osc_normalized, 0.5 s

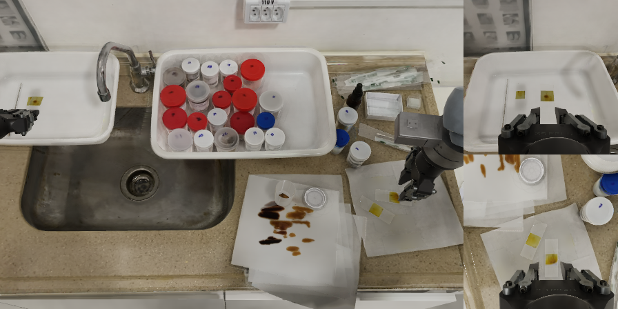R 412 -332 54, -1 1 -100, 98 -20 -1, 33. L 570 407 106, 67 -5 -74, -6 -100 1, 24. Camera 121 6 836, 43 -1 -90, -1 -100 0

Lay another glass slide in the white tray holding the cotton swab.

[0.005, -0.058, -0.038, -0.008, -0.003, -0.017, 0.35, 0.178, 0.090, -0.189, -0.001, -0.012, 0.065, 0.75]
